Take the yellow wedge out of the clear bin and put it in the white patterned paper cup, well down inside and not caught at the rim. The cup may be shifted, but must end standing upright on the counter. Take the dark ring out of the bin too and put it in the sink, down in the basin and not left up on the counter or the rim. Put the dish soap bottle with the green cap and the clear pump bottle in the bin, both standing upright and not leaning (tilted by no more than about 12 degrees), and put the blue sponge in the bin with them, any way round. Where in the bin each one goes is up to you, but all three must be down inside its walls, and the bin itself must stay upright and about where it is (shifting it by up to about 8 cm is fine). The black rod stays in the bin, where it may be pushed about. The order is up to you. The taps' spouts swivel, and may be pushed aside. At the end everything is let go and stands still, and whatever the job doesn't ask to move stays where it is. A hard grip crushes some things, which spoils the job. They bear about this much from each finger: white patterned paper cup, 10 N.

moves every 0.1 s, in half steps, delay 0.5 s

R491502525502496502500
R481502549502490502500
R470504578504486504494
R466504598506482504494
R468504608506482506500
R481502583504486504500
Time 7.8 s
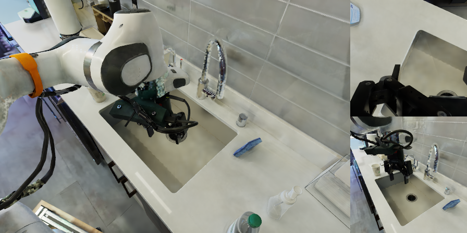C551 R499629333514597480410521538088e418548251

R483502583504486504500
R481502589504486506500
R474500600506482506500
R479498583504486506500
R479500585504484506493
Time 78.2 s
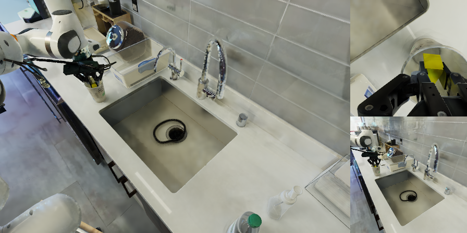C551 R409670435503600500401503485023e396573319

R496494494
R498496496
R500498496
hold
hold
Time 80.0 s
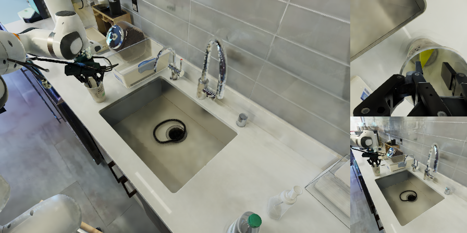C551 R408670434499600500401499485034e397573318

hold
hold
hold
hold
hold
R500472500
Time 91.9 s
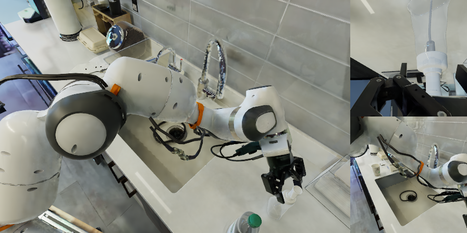C551 R595660301533570437588500547071e463575313

hold
hold
R500498500500500500460
R500498500500500500460
R500498500500500500460
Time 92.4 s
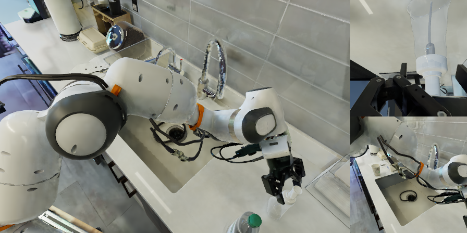C551 R595661301534571438588501548071e463575313

R500498500500500500460
R500498500500500500460
R500498500500500500461
R500498500500500500468
R500498500500500500468
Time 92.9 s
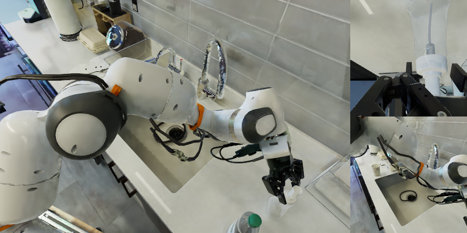C551 R595661301534571438588501548049e463575313

R500498500500500500468
hold
hold
hold
hold
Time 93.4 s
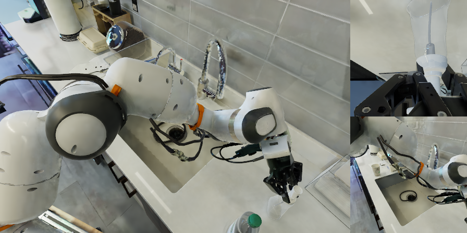C551 R595660302534571438587500548032e461573312

R494470504
R490442507
R462418534500490498490
R431402560500482500490
R408412571498478500490
R396434568498478502490
R397454556498480502490
R420472531498488502490
R425476526498490500490
R428472530498490498490
R422466539498488496490
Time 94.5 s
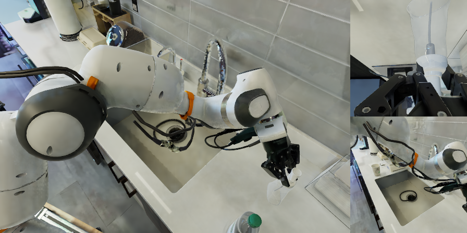C551 R587645315543571444580499560032e454566308

R432470532500490498490
R428468534500490498490
R428468534500488498490
R424464540500488496490
R436472532500490496490
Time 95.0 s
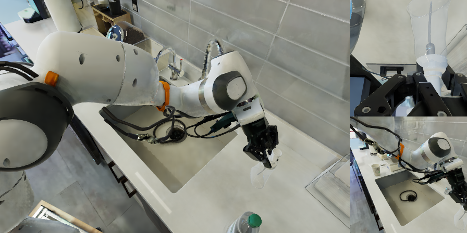C551 R577641323548571448574500568032e446558301

R434472534502490496490
R434472538500488496490
R426470544500486496490
R436474538500490496490
R434474540500490496490
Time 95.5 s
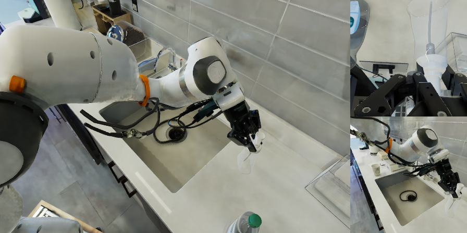C551 R565634334553571454565500576032e441553291

R434472542500488496490
R431470550500486496490
R440476540500490496490
R440476540500490494490
R440476542500490494490
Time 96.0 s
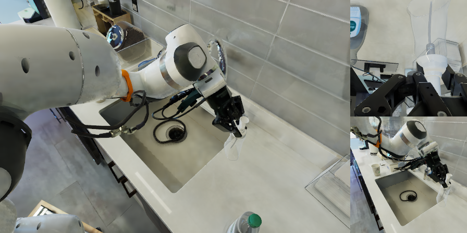C551 R556629343557571460558500582032e440550284

R435474550500488494490
R444478539500490494490
R442476541498490494490
R443476545498488494490
R437474552498486494490
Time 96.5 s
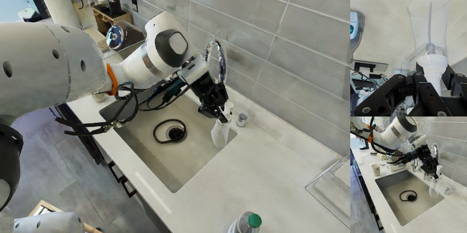C551 R545625353561572467548499588032e439549279

R448478541498488494490
R448476543498488494490
R449474547496488492490
R443470555496486492490
R453474545496488492490
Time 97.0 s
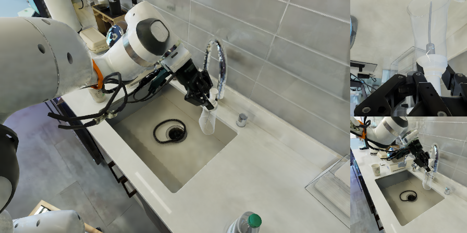C551 R534621364564572474539498592032e438549277

R453472549496486494490
R453472553494486494490
R447470559494484494490
R457476551496488494490
R453478555496488494490
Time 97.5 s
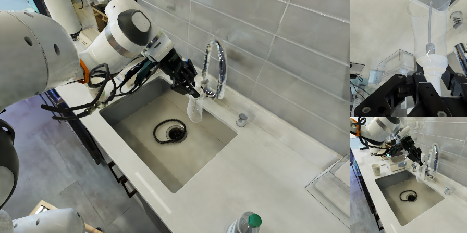C551 R524618375567572482529497596032e437548277

R451480561494488494490
R446480569494486494490
R455484561496490494490
R454486565496488494490
R452486569496486496490
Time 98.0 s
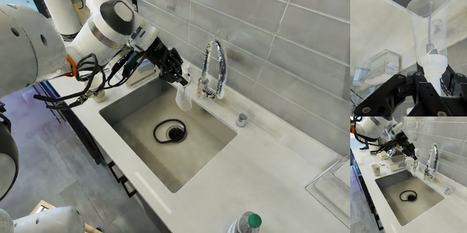C551 R514614385569571490519496598032e435548278

R446484577496484496490
R456486567498488496490
R454486571498488496490
R450486575498486496490
R445484583498484496490
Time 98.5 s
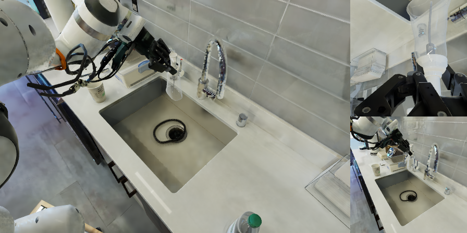C551 R505611395571570496508497600032e433549281

R454488571498486496490
R454490575498486496490
R453490579498484496490
R447490587498482496490
R456492575500486494490
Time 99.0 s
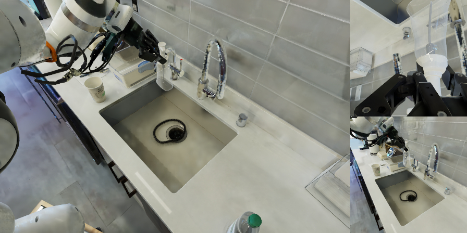C551 R495607407571570504498497600032e430549286

R457494579500486494490
R455498585500484496490
R449498593498482496490
R461498578498486496490
R461502582498486494490e483526559
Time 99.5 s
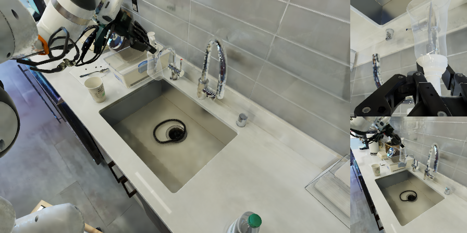C551 R485605418570570512486497599032e426551291

R461506588500482494490e486530561
R460510599500478496490
R474510578500484496490
R475514582500478496490
R471516590500468496490
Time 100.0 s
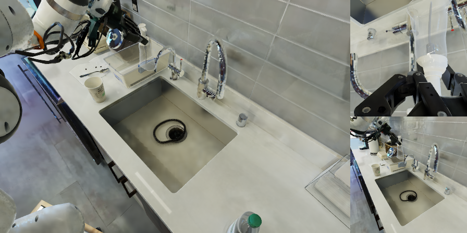C551 R476604431569570519476497597032e423554298

R477514579500470496490
R475518584500466496490
R473522590500462496490
R475522580498468498490
R475528584498466498490
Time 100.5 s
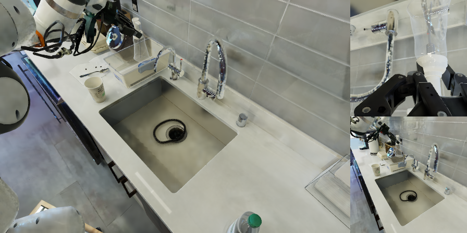C551 R469605444566569530461497592032e421557304

R473532592500462498490
R477528583500466496490
R479534587500464496490
R477538593500462496490
R479534587500466498490
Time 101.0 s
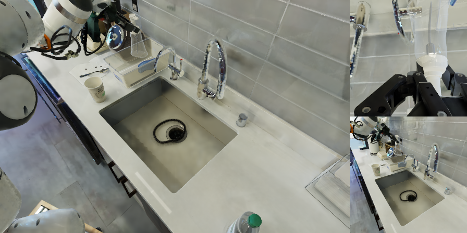C551 R464608458557568546439497579032e422560309

R481540591500464498490
R480542597500462496490
R479538591502466496490
R480542595502464498490
R476544600502462498490
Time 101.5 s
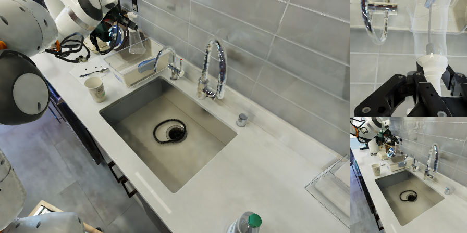C551 R460612470546568557424498565032e424564315

R477540593502464498490
R481538589502466498490
R483536583502470498490
R482532575502474500490
R482528567502478500490
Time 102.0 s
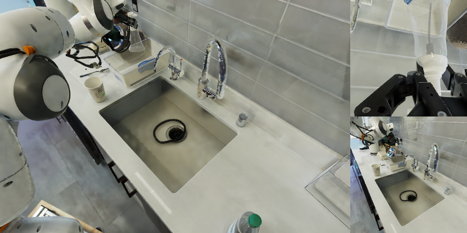C551 R456617483532568566411499545032e428571324

R483528559502482500490
R487524545502486500490
R486524539500488500490
R486524533500490500490
R486524533498490502490
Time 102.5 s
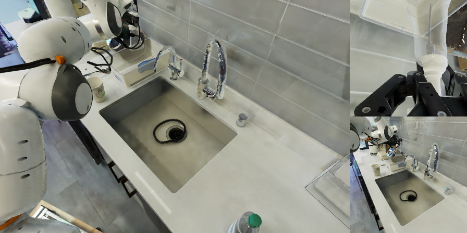C551 R454622495520567571404500527032e433582332

R486526531498490502490
R486526531498490502490
R487526525498492500490
R487526519496494500490
R487524513
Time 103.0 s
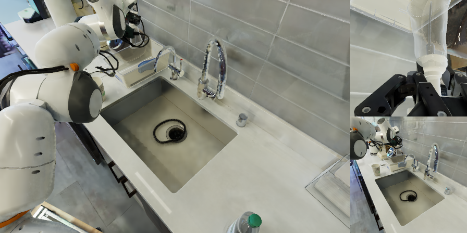C551 R453623500516566573402500521032e435588336

R487522511
R486520509
R488520507
R490518507
R492514504
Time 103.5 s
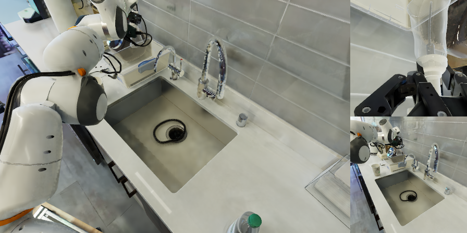C551 R453624502513566574401500517032e436593338

R494506504
R496502500
R496498500
R496496498
R498498498
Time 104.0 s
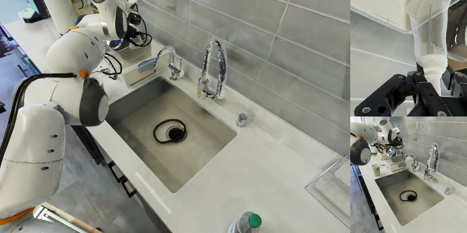C551 R452626503512567573401500516032e436595339

hold
hold
hold
hold
hold
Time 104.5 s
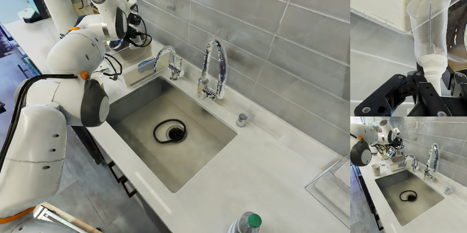C551 R451626504511567573401500516032e435596340

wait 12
R500522498
R500546498498500500490
R498572498
R498586502498502502490
R498590504
R498588508
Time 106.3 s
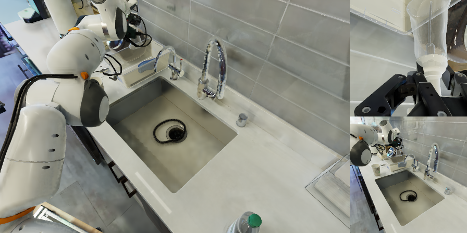C551 R451627504512567573401500516032e435596340

R497580512504502502490
R497570512
R497558514504502502490
R497538514
R497528514506502502490
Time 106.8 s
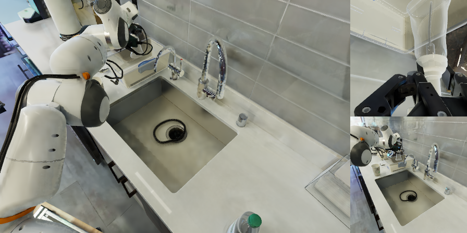C551 R451644502511571569401501515032e436598340

R499522516506502502490
R499522516506504502490
R499522516506504502490
R499520516506504502490
R499518518508502502490
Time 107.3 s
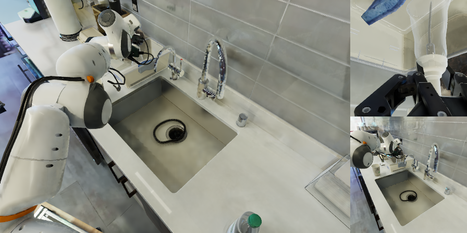C551 R451653501511572568401501515032e436601341

R499518518508502500490
R499516518508502500490
R499512518508502500490
R499506518508502500490
R499502518508502500490
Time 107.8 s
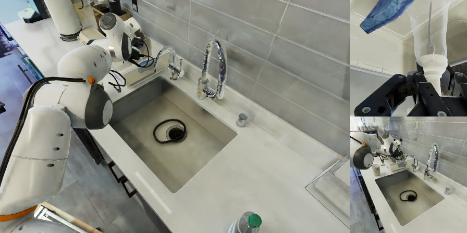C551 R451657501511573567401501515032e436602342

R499500518508502500490
R499500518508502500490
R499500516508502500490
R501502514506502500490
R501500510
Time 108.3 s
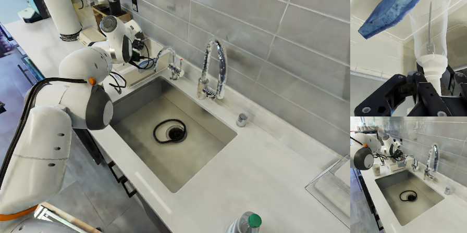C551 R451659501511573567401501515032e436603342

R502498506
hold
hold
hold
hold
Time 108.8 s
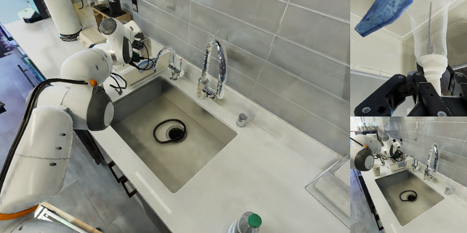C551 R451660503511571570401500516032e436605343

R500502496
R500502496
R500502496
R500502496
R500502496
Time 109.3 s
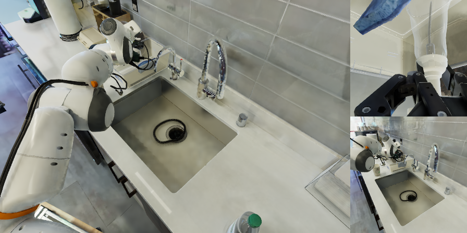C551 R451659504512570570401500516032e436606343

R500502496
R500502496
R500502496
R500502496
R500502496
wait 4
R500498498500500500534
R500498498500500500534
R500498498500500500534
R500498498500500500527
R500500498500500500517
R500500498500500500508
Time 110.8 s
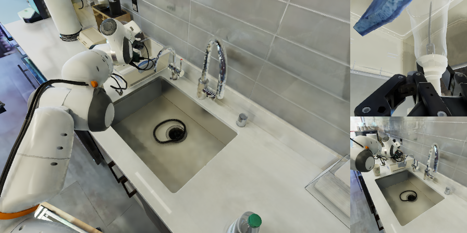C551 R451660504512571570401500516032e436606343

hold
hold
hold
hold
hold
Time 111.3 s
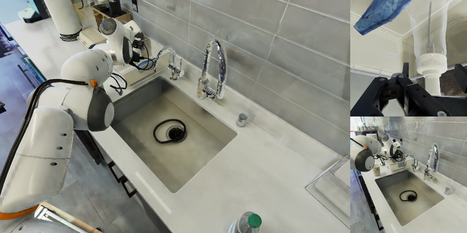C551 R451659503512571570401500516066e436605343

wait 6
R497484478
R493466456
R491442416
R491424382
R502430368494504502500
R512446361492508502500
R518464365492510502500
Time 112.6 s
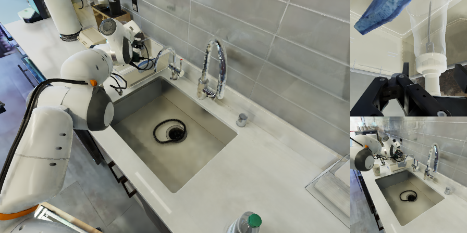C551 R451658503512570571401500516066e436600341

R514482393492506502500
R514488401494506502500
R516486405496506502500
R522482403498508500500
R517484421498506500500
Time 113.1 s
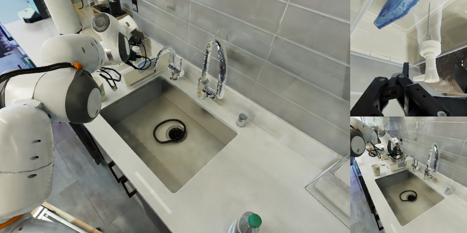C551 R453645486514569571402500519066e436580330

R517480421498506500500
R515478419498506502500
R519474413498508502500
R514478429500506500500
R516476427500506500500
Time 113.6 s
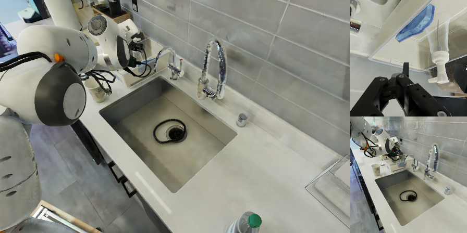C551 R459642468517571568403500525066e435566317

R518476423500506500500
R519474417500508500500
R514476433
R514474431500506500500
R516474429500506502500
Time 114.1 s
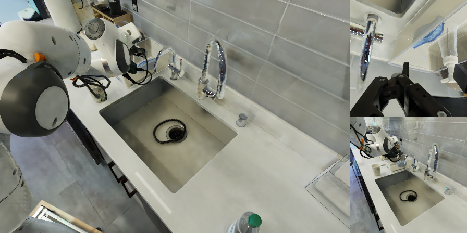C551 R463639455520571567404499529066e434559307

R520474423500506502500
R514478439
R518476437500506500500
R524476432500506500500
R530476424500508500500
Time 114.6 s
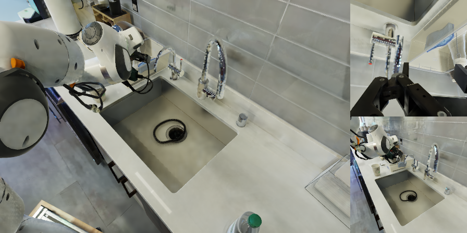C551 R469636440523572565406499535066e433553294

R526478438
R526476436500508498500
R530476432498510498500
R536476426498514498500
R530480438498512498500
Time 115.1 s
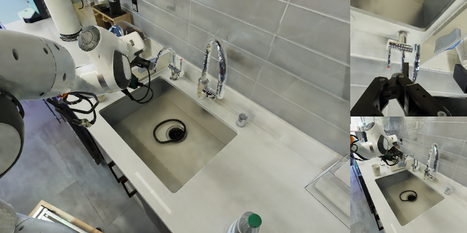C551 R474633427526572564408497539066e432549284

R532480434496514500500
R536480430496516500500
R542480423494520500500
R536480438496516498500
R538480434496518498500
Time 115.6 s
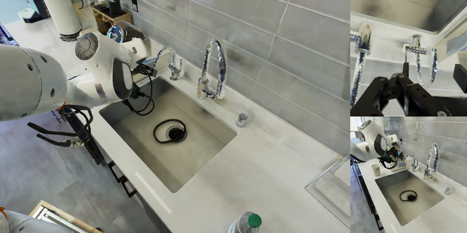C551 R479631414529572563411497545066e431547272

R542482431496518498500
R548482423494520498500
R540482438494516498500
R540480436496518498500
R544482431496520498500
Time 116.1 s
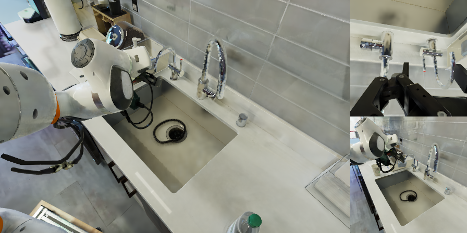C551 R486629399535573559417495555066e428547260

R550482423494522498500
R542484437494518498500
R544482435496518498500e466508466
R546482431496518498500e464510466
R551482421496522498500
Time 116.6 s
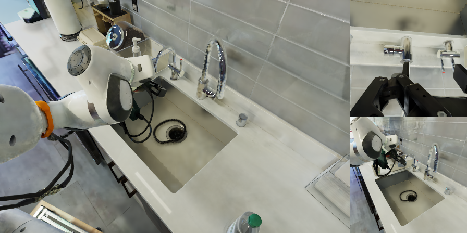C551 R492628387540574555423495563066e424548252

R540482438494518498500
R538482436494518498500
R538482432494518500500
R546484423494520500500
R540484438496516500500
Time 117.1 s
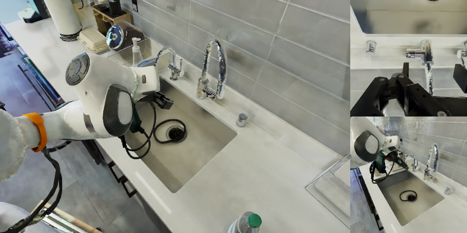C551 R500628373545574549431495572066e419550244

R542482433496520500500
R544484427494524500500
R549484417494528500500
R542482433494522500500
R544482431494524500500
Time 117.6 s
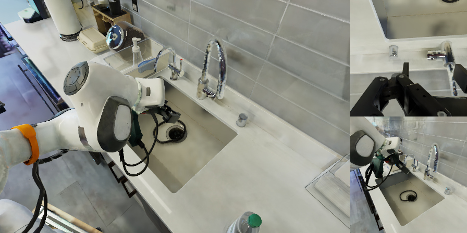C551 R506627359550575543440495580066e413552238

R546484427494526500500
R551484417494530500500
R544484431494524498500
R544484427494526500500
R546484423494526500500
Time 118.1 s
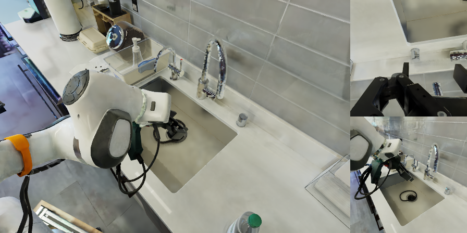C551 R512627346554577535451495587066e407555234

R551484413494530500500
R544484429494524500500
R544484427494526500500
R546486423494526500500
R551486413492530500500
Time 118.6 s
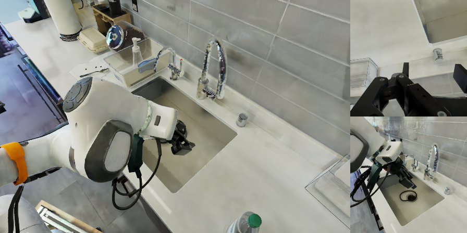C551 R518628333557578525466495594066e402557233

R544484427492524500500
R544484425494524502500
R547484421494526502500
R553482411492530502500
R548480425492526500500
